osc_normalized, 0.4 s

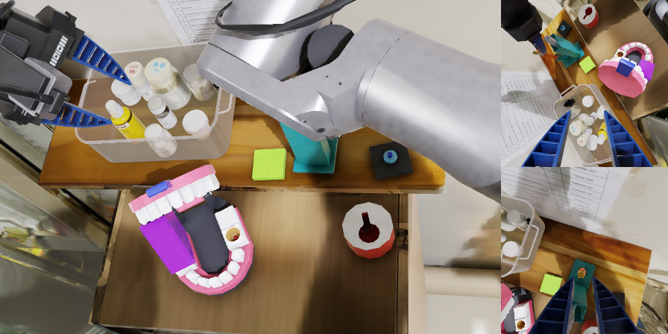R 545 -34 143, 46 16 -87, 33 -95 0, 24. L 475 162 229, 13 -43 -89, -81 48 -35, 45. Camera 151 -195 717, 42 31 -85, 14 -95 -28

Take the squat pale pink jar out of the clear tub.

[-0.003, -0.003, -0.008, 0.000, 0.000, 0.000, 0.54, 0.103, -0.013, 0.106, -0.077, 0.079, 0.413, 0.13]
